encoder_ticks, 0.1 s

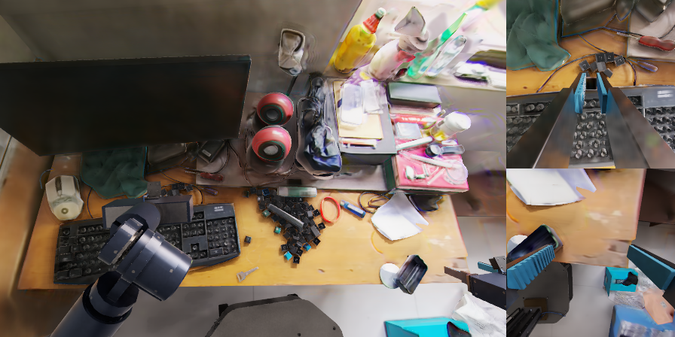R joints 119 -66 61 134 34 -129 -131, 301 -441 79, 29 -1 -96, -1 -100 1, 91. L joints -122 -87 130 -96 -8 100 -40, 556 306 60, 41 -2 -91, -3 -100 1, 14. Camera 386 182 735, 32 -15 -93, -12 -99 12
3407,1295,2747,3567,2436,584,555,91,654,1054,3527,950,1952,3190,1591,14

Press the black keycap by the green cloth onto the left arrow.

3407,1295,2747,3567,2436,584,555,91,724,1043,3586,821,2012,3278,1526,0
